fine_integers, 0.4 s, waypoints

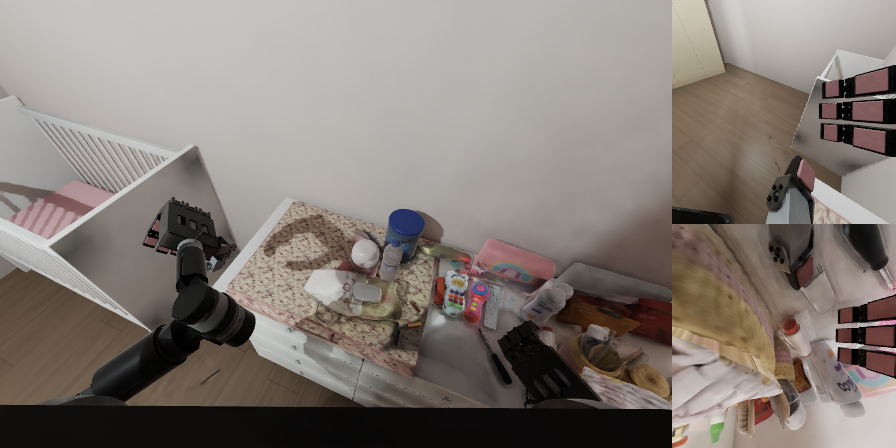R 335 -559 29, 36 35 -86, 89 -42 20, 85, tips -31 88 164, 1 177 200, -4 202 176, -2 222 148. L 525 384 278, 40 -9 -91, -39 -92 -8, 61, tips -25 -98 158, -22 -160 172, -29 -182 148, -27 -201 120. Base. Camera 111 -2 862, 68 -1 -73, 0 -100 1
33455,-55860,2861,-24452,-16429,-7816,8486,-3149,8835,16403,132,17746,20034,-411,20180,17602,-226,22213,14771,52473,38433,27772,30027,-6404,6545,6099,-2458,-9769,15787,-2163,-15999,17193,-2867,-18190,14776,-2674,-20078,11989,0,0,0

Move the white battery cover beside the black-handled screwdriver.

33669,-55875,2690,-24444,-16427,-7804,8413,-3174,8824,16396,200,17787,20068,-426,20168,17593,-241,22200,14762,52472,38446,27786,30043,-6377,6554,6073,-2478,-9750,15830,-2202,-15968,17171,-2877,-18195,14782,-2663,-20107,12009,6,13,1
